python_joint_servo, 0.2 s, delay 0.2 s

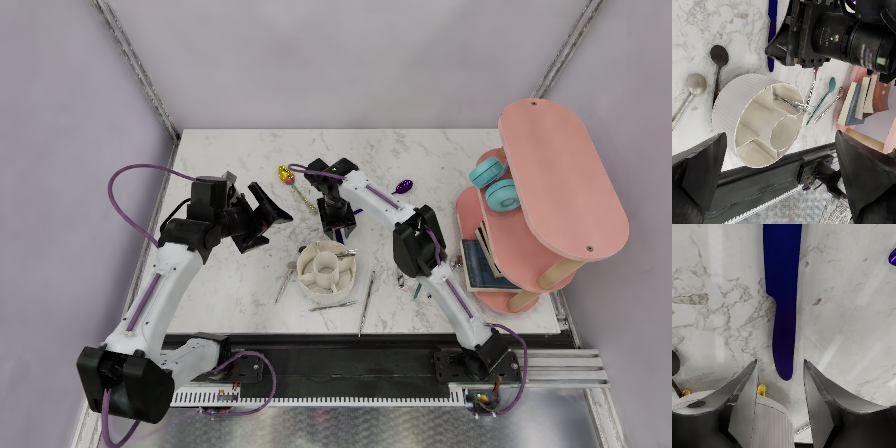R joints 41 149 139 -76 3 28, 354 24 29, 7 2 -100, 23 -97 0, 37. L joints -10 64 56 -39 22 -47, 273 171 213, 56 -48 -68, 26 -68 69, 86. Camera -144 24 956, 50 1 -87, 0 -100 -1
right.servo_j([0.721, 2.607, 2.418, -1.328, 0.053, 0.496])
right.gripper.move(0.037)
left.servo_j([-0.169, 1.119, 0.984, -0.683, 0.379, -0.819])
left.gripper.move(0.086)

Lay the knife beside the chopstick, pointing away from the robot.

right.servo_j([0.713, 2.609, 2.343, -1.243, 0.050, 0.495])
right.gripper.move(0.038)
